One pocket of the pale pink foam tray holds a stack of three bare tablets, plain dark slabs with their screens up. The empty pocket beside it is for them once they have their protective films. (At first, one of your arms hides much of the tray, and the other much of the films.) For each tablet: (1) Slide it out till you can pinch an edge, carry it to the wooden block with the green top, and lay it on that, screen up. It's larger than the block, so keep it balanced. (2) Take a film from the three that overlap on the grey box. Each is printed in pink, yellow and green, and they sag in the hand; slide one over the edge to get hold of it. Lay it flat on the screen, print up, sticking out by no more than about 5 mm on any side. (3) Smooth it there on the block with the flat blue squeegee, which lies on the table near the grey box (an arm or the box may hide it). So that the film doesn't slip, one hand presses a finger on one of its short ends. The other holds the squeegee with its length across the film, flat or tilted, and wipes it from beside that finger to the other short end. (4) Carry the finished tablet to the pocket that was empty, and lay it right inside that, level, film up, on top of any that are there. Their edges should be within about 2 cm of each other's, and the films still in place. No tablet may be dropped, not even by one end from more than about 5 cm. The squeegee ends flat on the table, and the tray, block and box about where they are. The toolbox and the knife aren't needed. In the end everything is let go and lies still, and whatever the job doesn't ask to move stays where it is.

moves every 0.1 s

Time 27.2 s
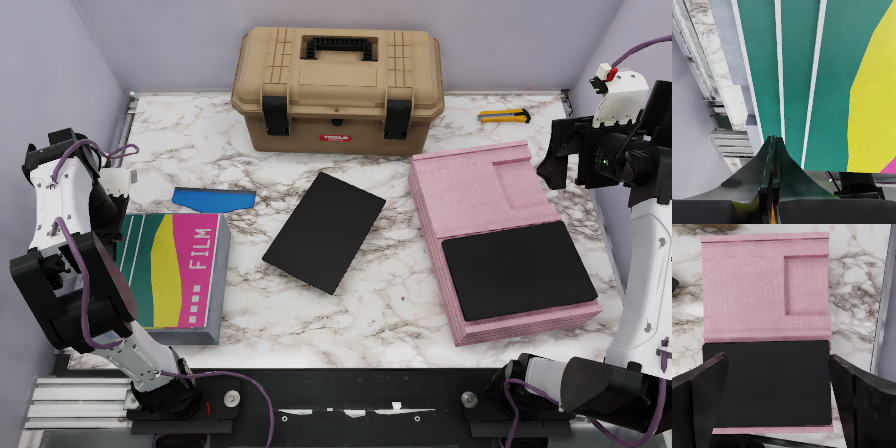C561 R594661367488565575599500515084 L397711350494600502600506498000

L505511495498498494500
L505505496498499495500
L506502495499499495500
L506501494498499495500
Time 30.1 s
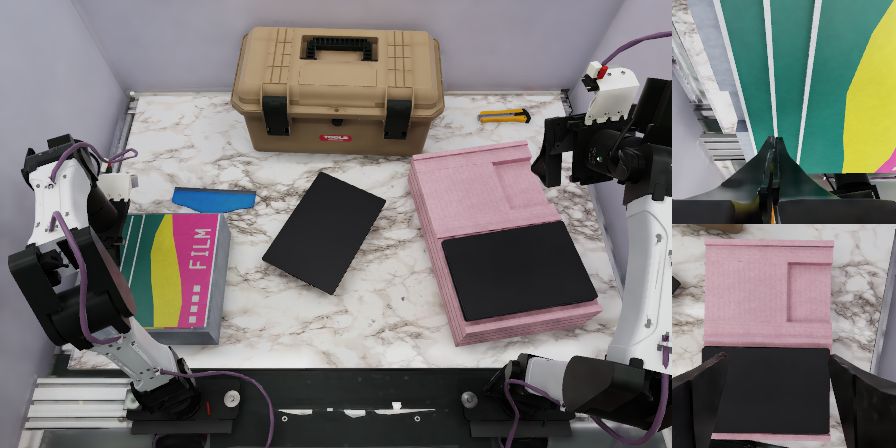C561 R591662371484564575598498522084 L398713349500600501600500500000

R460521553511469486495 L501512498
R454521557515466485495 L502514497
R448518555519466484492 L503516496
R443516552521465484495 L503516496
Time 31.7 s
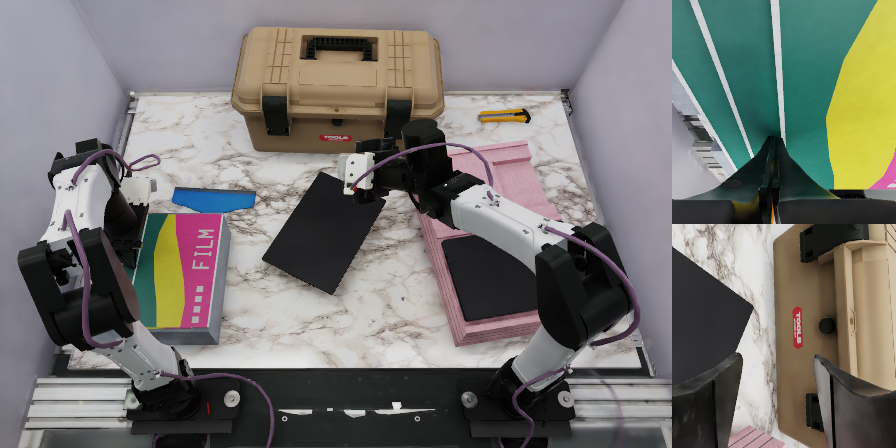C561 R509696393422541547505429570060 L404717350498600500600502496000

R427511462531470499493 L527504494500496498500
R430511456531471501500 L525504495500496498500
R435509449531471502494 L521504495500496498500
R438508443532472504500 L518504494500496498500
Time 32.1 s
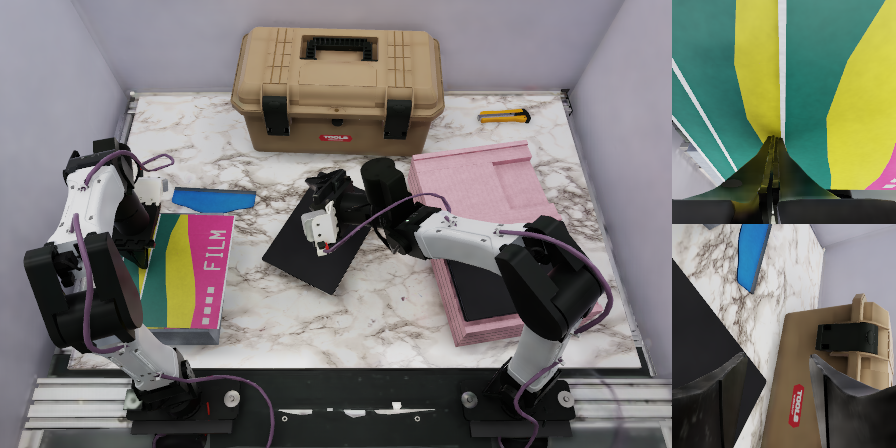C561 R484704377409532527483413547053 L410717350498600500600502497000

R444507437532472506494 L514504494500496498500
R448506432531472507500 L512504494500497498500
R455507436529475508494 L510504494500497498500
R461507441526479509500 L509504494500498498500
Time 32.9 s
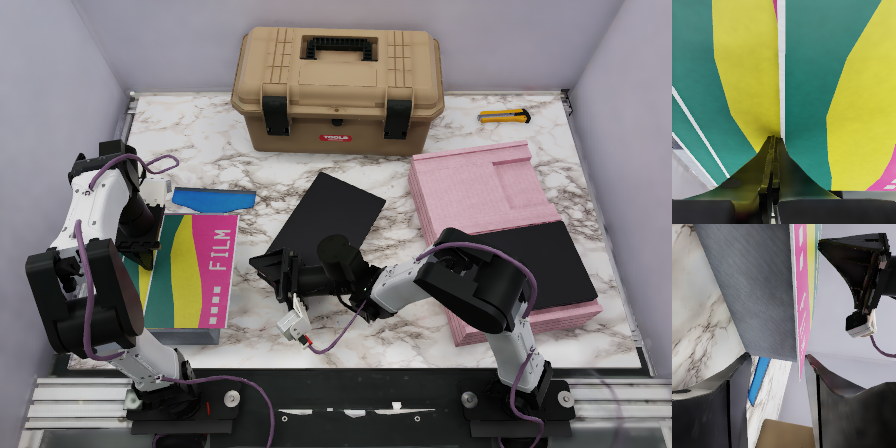C561 R461720346403523499477403506045 L412717350498600502600502499000

R485495505506500506500 L504503497
R488487505505501506500 L504503497
R492489504504501504500 L503503498
R493490503504501503500 L504503498
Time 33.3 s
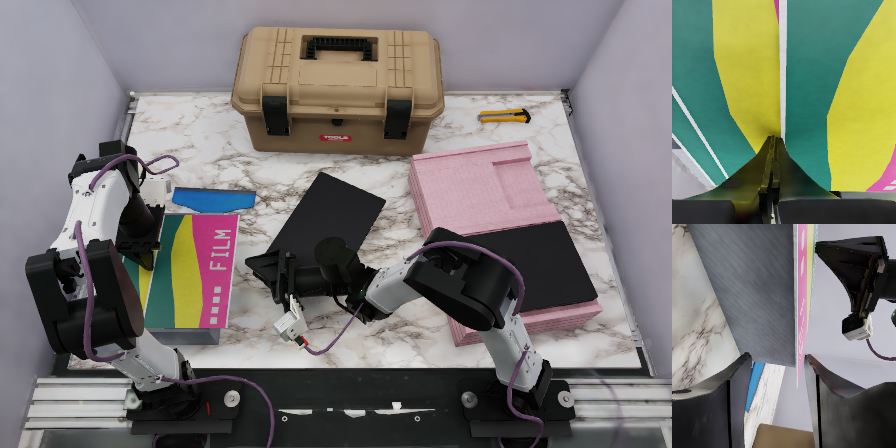C561 R459720346402520499480402504045 L412717349498600502600502500000

R493492503503501502500 L503503498
R493492503503501502500 L503503498
R495494503502501502500 L503503498
R497498503 L503503498
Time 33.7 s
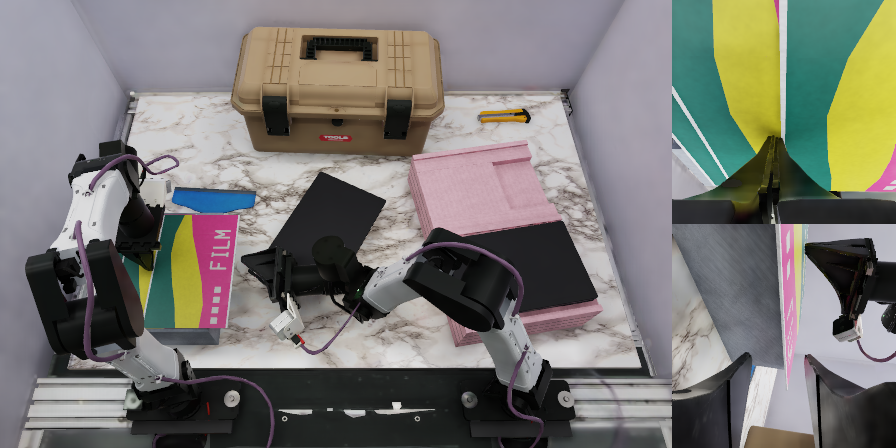C561 R457717346402518499482402501045 L412717349498600502600502500000

R500501502 L503503498
R500501501 L503503498
L503503498
L503503498
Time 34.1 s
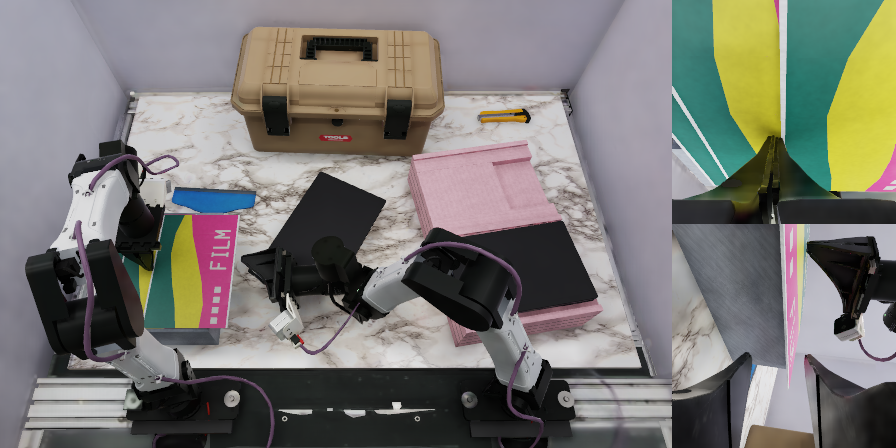C561 R457718347402518500482402501045 L412717349498600502600502500000

L503503498
L499496499
L495488499
R495499499 L495473499
R489499498 L495459500
R484500497 L493448503
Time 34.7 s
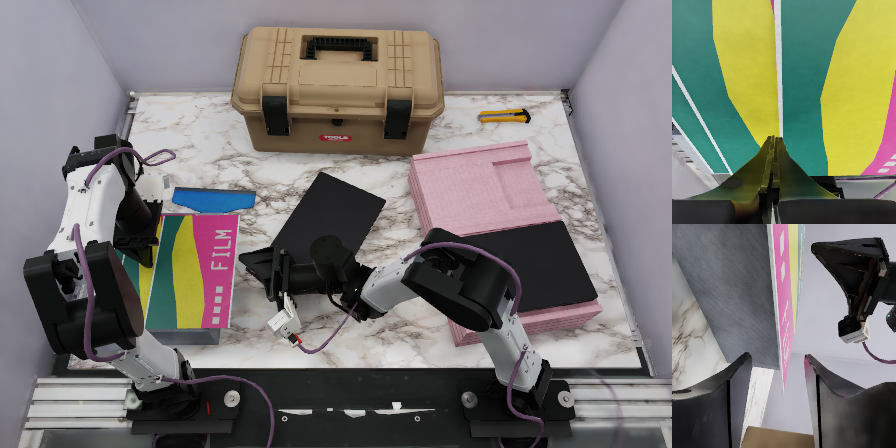C561 R455716347401516500484401500045 L413711350501600501600499500000

R487504496 L493457501
R487508497498501497500 L494463496
R485509499498501497500 L494466493497501501500
R480509500498502497500 L493473495
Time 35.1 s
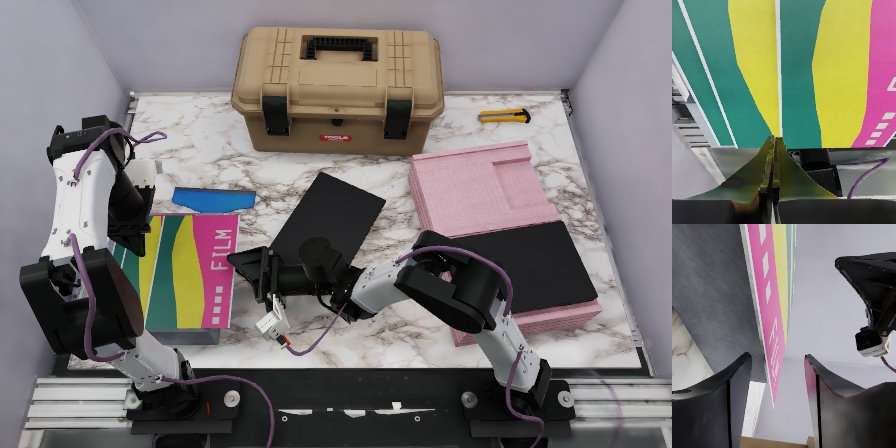C561 R450715346401514500486401498045 L413701350501600502600499500000

R478510500497501496500 L492480498
R486512499497501495500 L492490498
R494513500496501495500 L492493499
R500510500496501495492 L491491504501504502514
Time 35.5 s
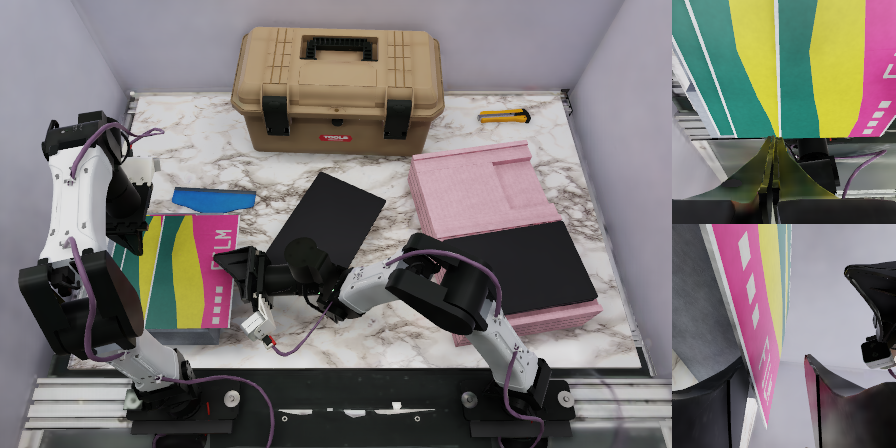C561 R445714346401515500485401498044 L413699349501600500600499501000

R501507500496501496492 L490489508502506503507
R501496500497501496483 L491483517505513504516
R500486500497501497488 L492479522507519505508
R500476500497501498480 L494475527508524506523
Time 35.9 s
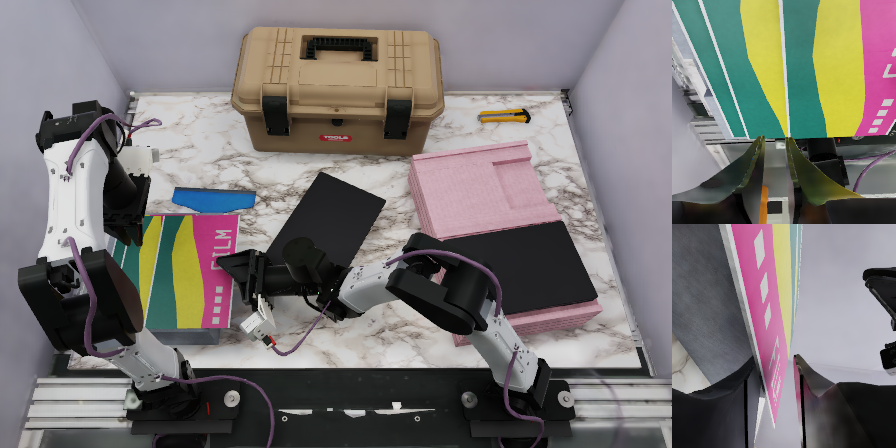C561 R445716346402518500482402500026 L412695353500600505600500492018

R500465499498500499488 L496473529509528507515
R500465498499500501485 L497472529509529508525
R500471498499500501493 L497472529509530509515
R501483498499500500487 L498472529509530509525
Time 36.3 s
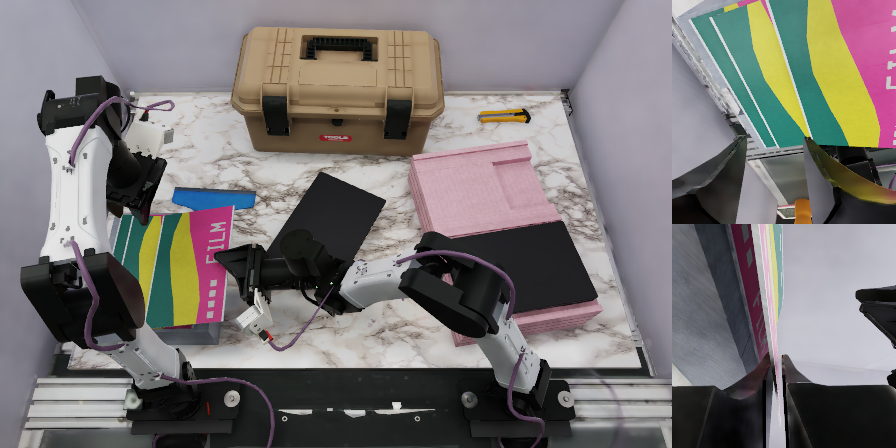C561 R445709347402517501483402499006 L413687361498599516595507468046

R502493498498500499493 L499472529509530510514
R502492498 L500476530507529510522
R502489498 L501479530507529510512
R503483498 L502487532505529510517
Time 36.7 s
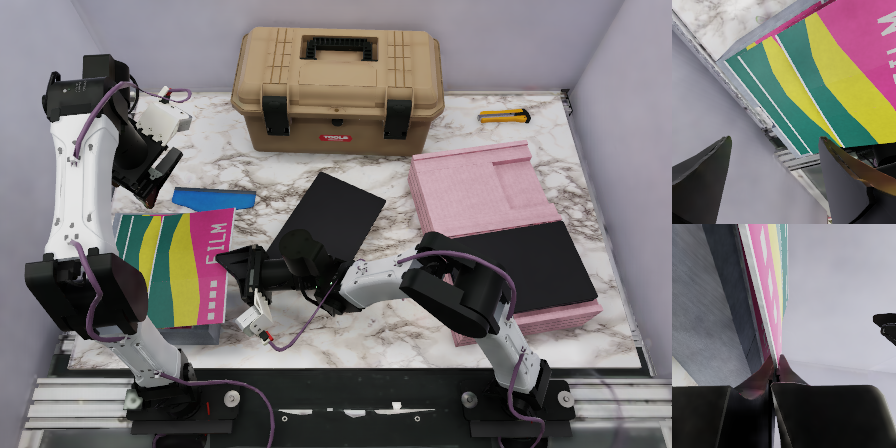C561 R445710346402519500481402500002 L416681368498597524583515446069

R503476499 L502493532504529511509
R513474502499502501500 L503500535502529510512
R522477506499504500500 L504505538502530510507
R534488512498507498500 L503509538502527509508
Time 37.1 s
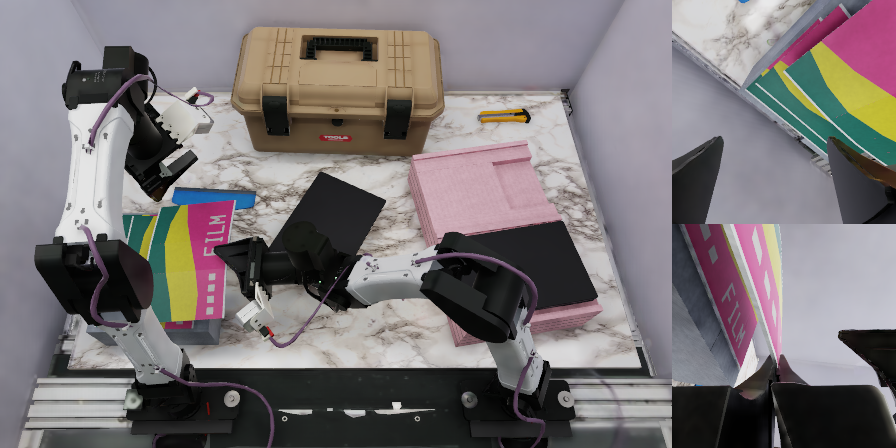C561 R447699346401516501484401499002 L419683375499597522565517426082

R544502516497510497500 L503512536502524508500
R550514523497512496500 L503513534502522507500
R539519521497511496500 L501508528503517506500
R538515520498510497500 L502512527502517506500
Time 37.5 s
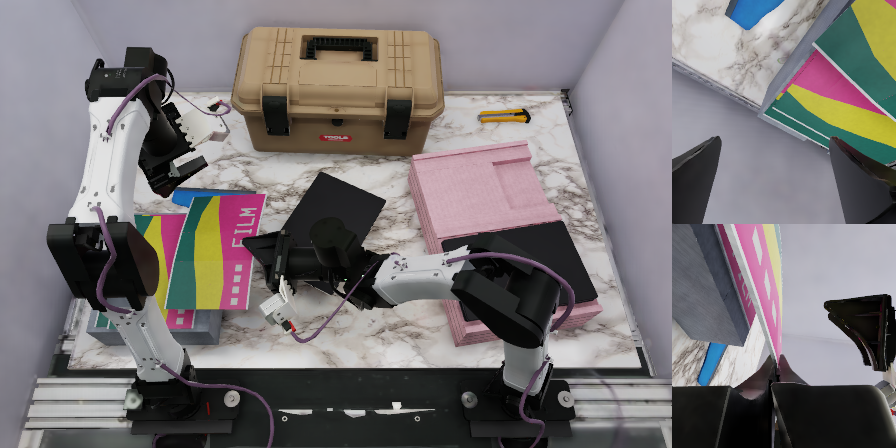C561 R459700350402520510481402503002 L421688381500598520550517415085

R539508519499511499500 L503515527502517506500
R547506520499512500500 L506522528500519506500
R539502519500510501500 L504521524499516505500
R538501519501510501500 L504526522498516505500
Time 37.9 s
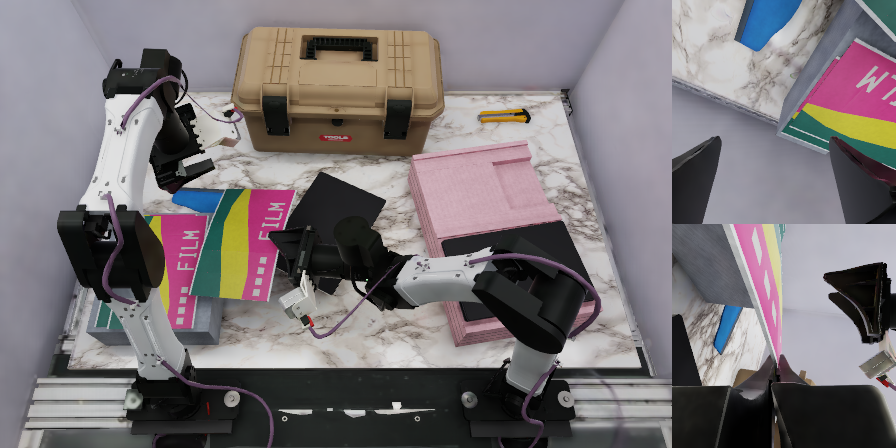C561 R471701355404522519479402506002 L423694387501598519538517409085

R539503519500510501500 L505529520497516505500
R546507519500512500500 L507532521497518505500
R539506517500510500500 L506527519498516504500
R538504518500510501500 L506529518498516504500
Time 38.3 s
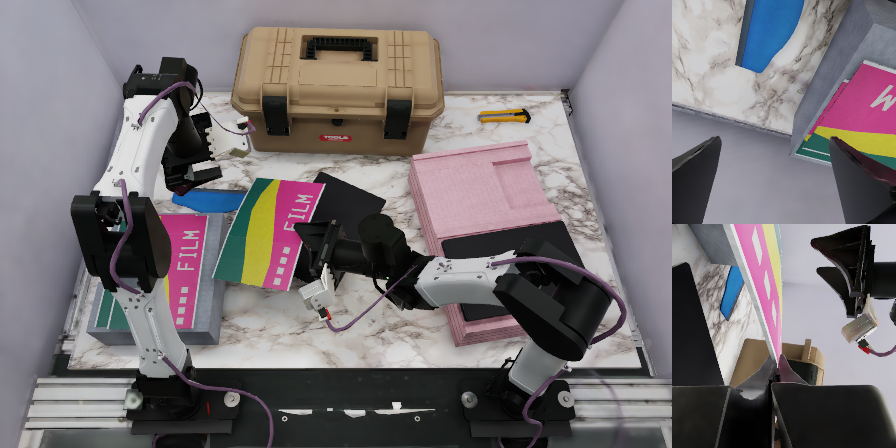C561 R482701359407522528479403507002 L426702390501599514525513404085

R539505518500510501500 L506529517498517504500
R546508519500511500500 L509534518497519504500
R539507516500510500500 L508530516497516504500
R537508515500509500500 L509535515497517503500
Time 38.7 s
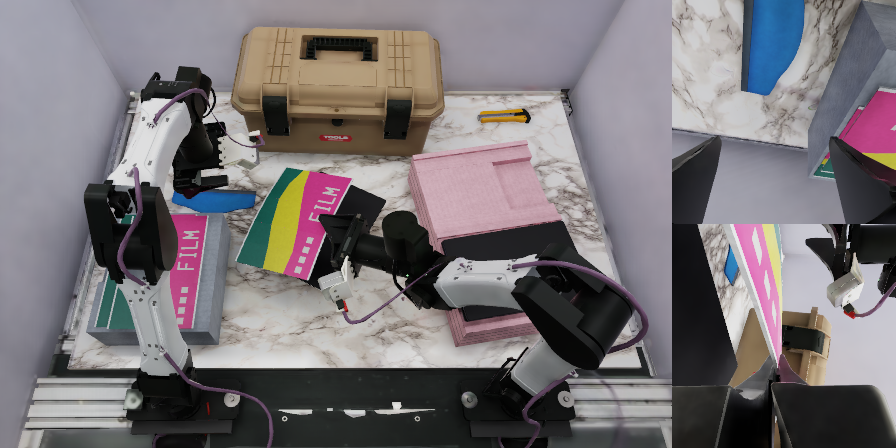C561 R493702364410523536479403510002 L428710393502599510513510401085

R538511515500509499500 L509537514497517503500
R535514513499508499500 L507534512497516503500
R529520510499507497500 L507537511498514502500
R518522505499504497500 L505536509499511502500
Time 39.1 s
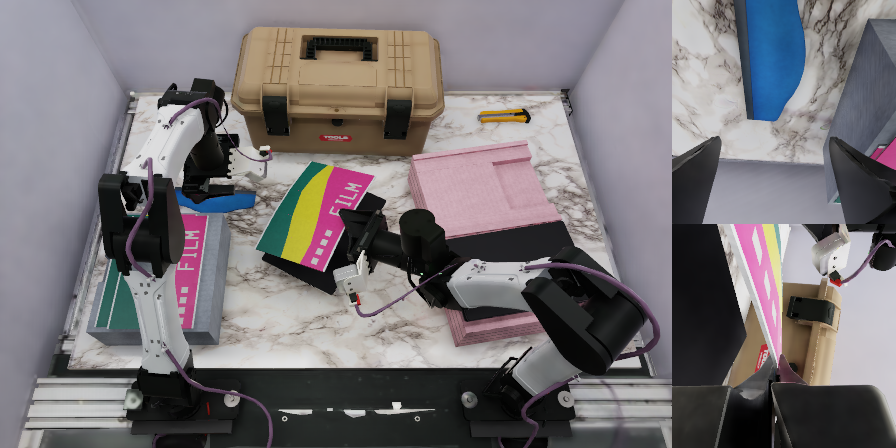C561 R502704368414525544479403513002 L431720396502600506500506400085

R513524503499502497500 L503532507500509502500
R510525503499502497500 L502529508501507502500
R508527503499502496500 L501525508501506501500
R506529501499501496500 L500522508502505501500
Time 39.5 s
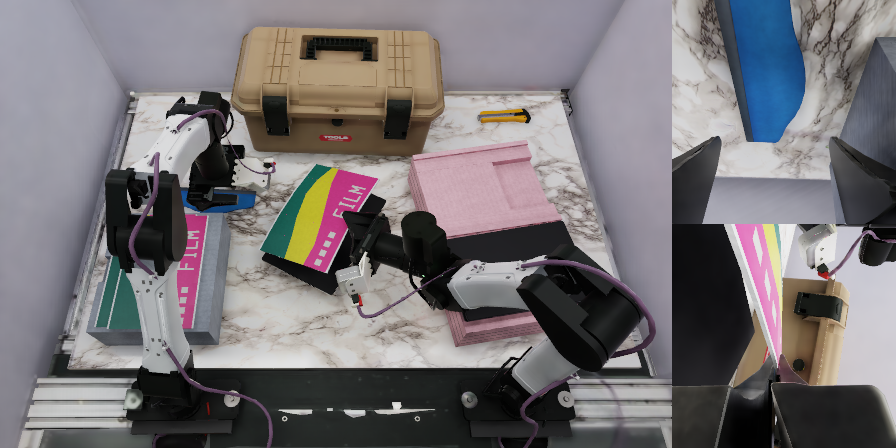C561 R504707368415526545478403514002 L432728396502600505496505400085

R506527501499501496500 L500519507501504501500
R505524501499500496500 L500517506501503501500
R505520501500500497500 L500513505501503501500
R505520501 L499512503501503502500
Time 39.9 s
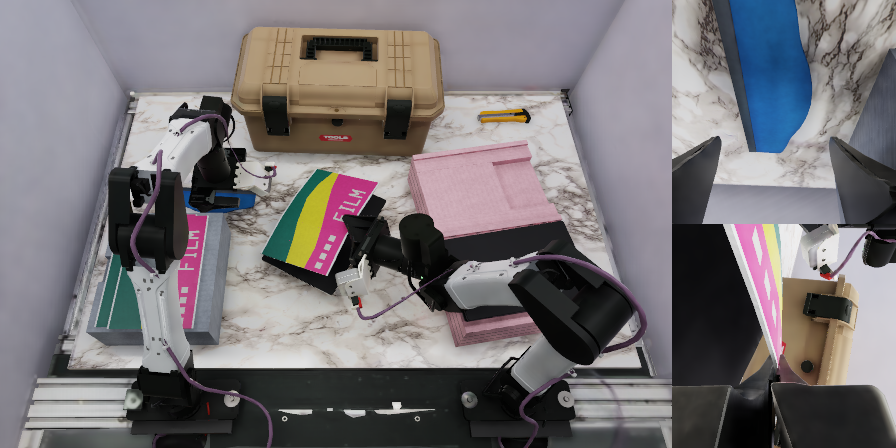C561 R504710369415528545476404515002 L432731397502600506496506400085

R505522501 L499512502500503502500
R506524500 L499511503500503502500
R506522500 L499509503500503502500
R506519500 L499508502500503502500
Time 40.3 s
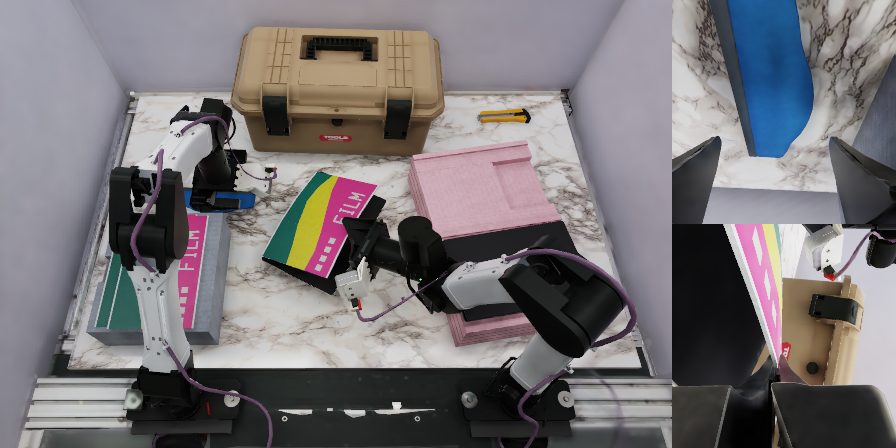C561 R504713369415528545476404515002 L432733397502600506496506400085

R506515500 L499507501500503502500
R506515500 L499506501500503502500
R507515499 L499505502500503502500
R507516499 L499504502500503502500
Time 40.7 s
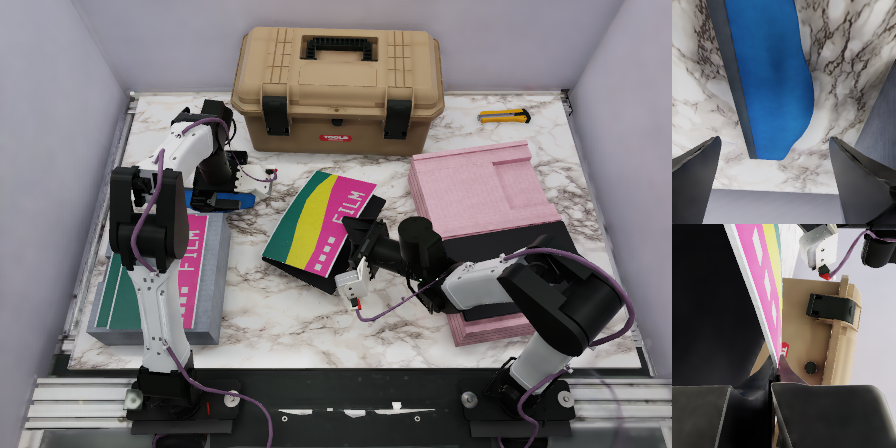C561 R504713369415527545476404514002 L432734397501600507494507400085

R507516499499501497500 L499503501
R506516500 L499502500
R506514500
R504509501
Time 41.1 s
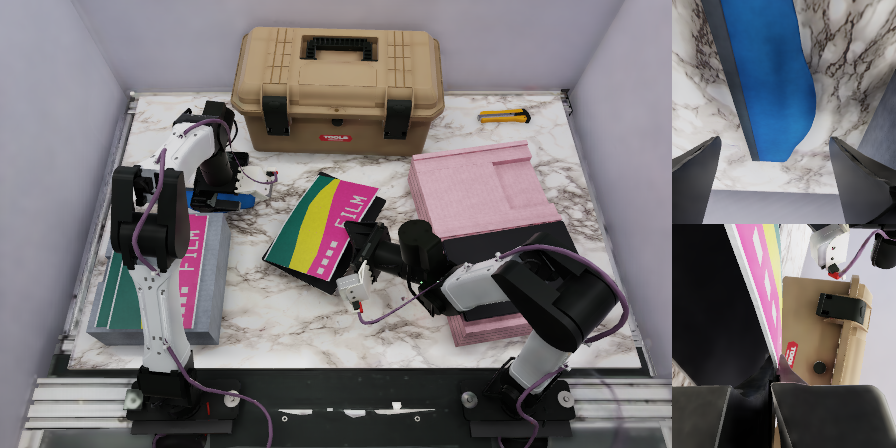C561 R505716368416530545474405516002 L432735398501600506493506400085

R502502501
hold
hold
hold
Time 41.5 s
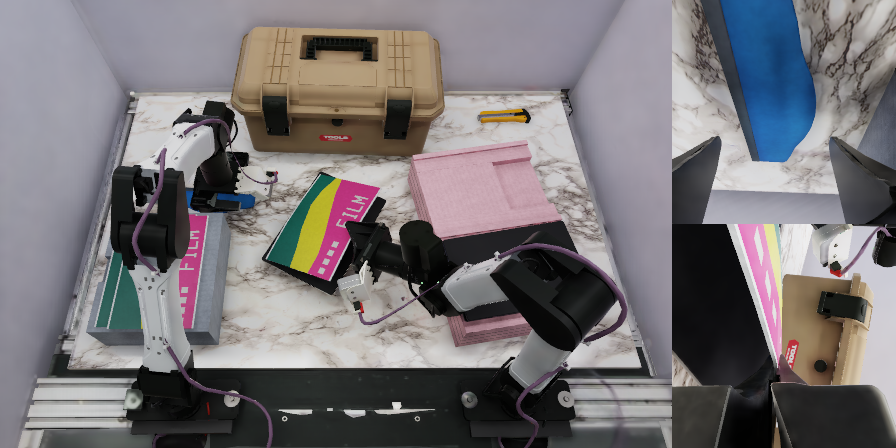C561 R505717369416530545474405515002 L432735398500600506492506400085

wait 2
R500500500500500500514
R500500500500499500512
R500500500500499500510
hold
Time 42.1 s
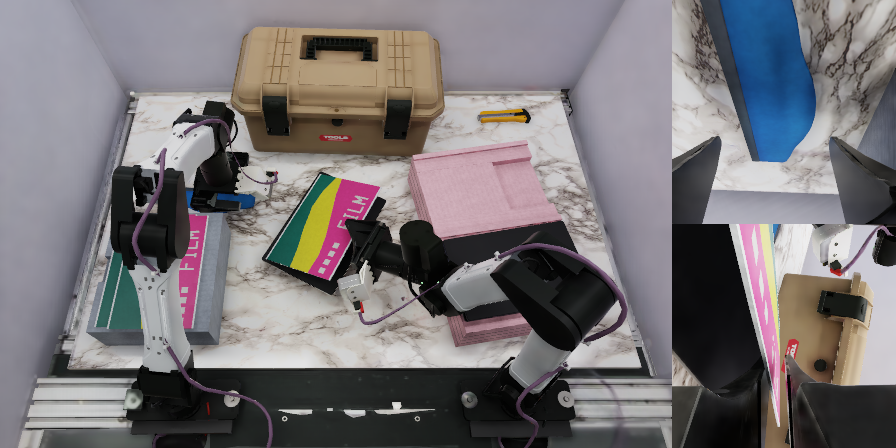C561 R505717369416530546474405515013 L432735398500600506492506400085

hold
hold
R499500499500499500523
R498500499500499500523
